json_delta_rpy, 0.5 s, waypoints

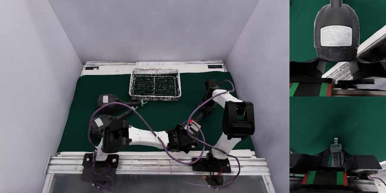R 324 -312 22, 19 -16 -97, -60 -80 2, 38. L 115 -148 57, 51 -38 -77, -62 -78 -3, 73. Camera -172 13 964, 54 6 -84, 5 -100 -4

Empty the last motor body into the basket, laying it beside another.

{"right": {"position": {"x": 16.1, "y": 9.9, "z": 39.5}, "rotation": {"roll": 2.4, "pitch": -4.8, "yaw": -5.1}, "grip": 0.00}, "left": {"position": {"x": 30.6, "y": 22.0, "z": 28.7}, "rotation": {"roll": 2.5, "pitch": -4.8, "yaw": -5.1}, "grip": 0.37}}
